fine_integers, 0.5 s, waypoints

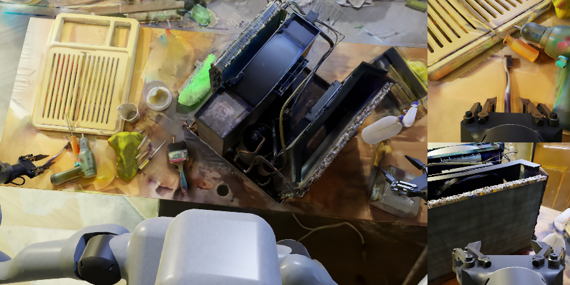R 302 -569 329, 70 41 -59, 51 -86 1, 89. L 266 660 17, 44 -37 -82, -65 -76 0, 41. Camera 119 -25 1293, 21 2 -98, 8 -100 0
30171,-56856,32905,-25182,-6937,-12851,8940,26612,66021,1719,26461,-9720,8322,4054

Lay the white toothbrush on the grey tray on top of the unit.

30171,-56856,32905,-25182,-6937,-12851,8940,26748,66016,1531,26466,-9713,8337,0
